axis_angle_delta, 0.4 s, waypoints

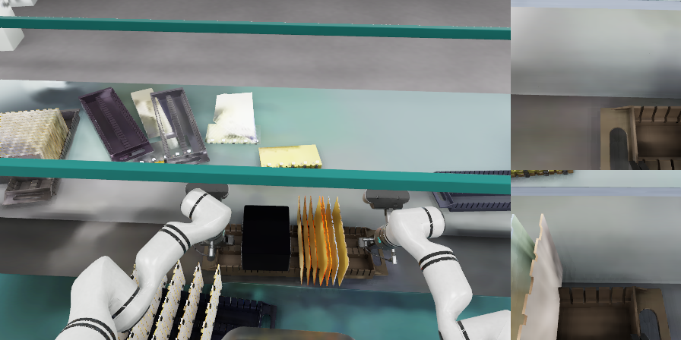R 529 -264 47, 43 1 -90, 3 -100 0, 3. L 513 139 49, 36 2 -93, 3 -100 -1, 3. Camera -26 17 884, 70 3 -71, 5 -100 0

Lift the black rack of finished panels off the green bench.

right position: 0.3 0.1 0.3; rotation: 0.15 -0.93 0.34 0.6; gripper: 0.0
left position: 0.3 0.0 0.3; rotation: -0.30 -0.94 0.14 0.7; gripper: 0.0
